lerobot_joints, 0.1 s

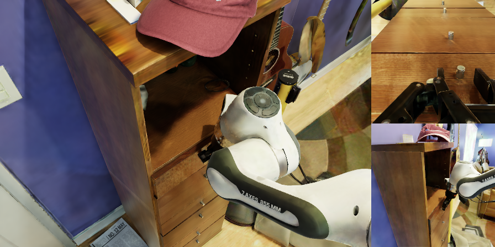R joints 7 -8 -10 -133 2 143 -9, 564 -16 -49, 28 3 -96, -8 100 0, 40. Camera 220 293 764, 48 -30 -83, -53 -85 1
{"j1.pos": 7.3, "j2.pos": -7.9, "j3.pos": -9.5, "j4.pos": -132.8, "j5.pos": 1.9, "j6.pos": 142.8, "j7.pos": -9.3, "grip.pos": 48}

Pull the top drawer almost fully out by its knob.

{"j1.pos": 7.7, "j2.pos": -5.8, "j3.pos": -9.3, "j4.pos": -133.0, "j5.pos": 2.1, "j6.pos": 143.3, "j7.pos": -9.7, "grip.pos": 48}
